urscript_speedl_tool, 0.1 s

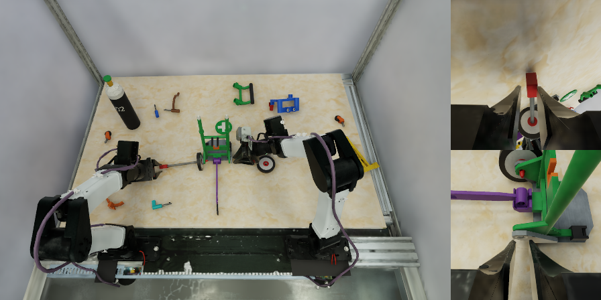R 3 901 472, -93 36 -2, -2 0 100, 15. L -287 913 442, 7 87 48, -8 -48 88, 20. Camera 946, -3 87 49, 100 4 0

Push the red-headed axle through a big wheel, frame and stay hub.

speedl(in_tool([0.000, 0.000, 0.000, 0.00, 0.00, 0.00]), a=5) # right
rq_move(213) # right
speedl(in_tool([-0.010, 0.007, 0.022, 0.00, 0.00, 0.00]), a=5) # left
rq_move(198) # left
